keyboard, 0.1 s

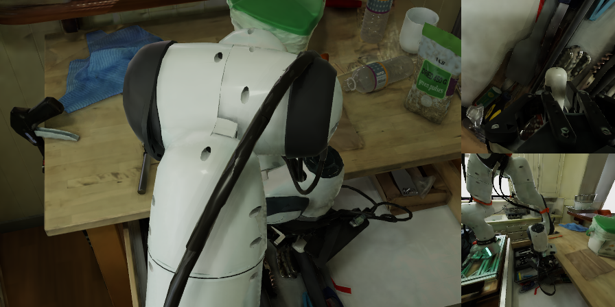R 131 978 634, -4 98 19, -76 9 -64, 28. Camera 860, 0 74 67, 100 0 0

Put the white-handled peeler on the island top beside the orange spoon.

> d5 r17 s18 x28
